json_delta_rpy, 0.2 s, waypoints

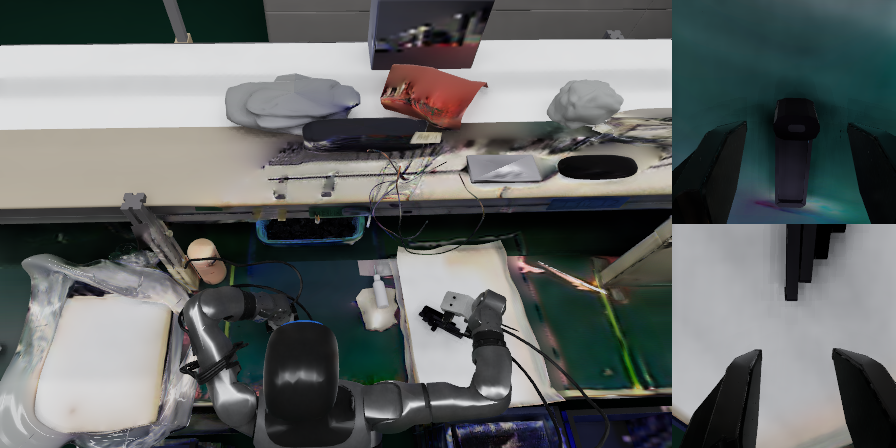R 185 -384 108, -2 -4 -100, 85 -53 0, 33. L 225 80 26, -1 0 -100, -29 96 1, 49. Camera -96 -29 1101, 51 -3 -86, -4 -100 1

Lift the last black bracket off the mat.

{"right": {"position": {"x": -0.2, "y": -0.1, "z": -0.3}}, "left": {"position": {"x": -1.2, "y": -0.9, "z": -5.7}, "rotation": {"roll": 0.0, "pitch": 0.2, "yaw": 0.0}, "grip": 0.61}}
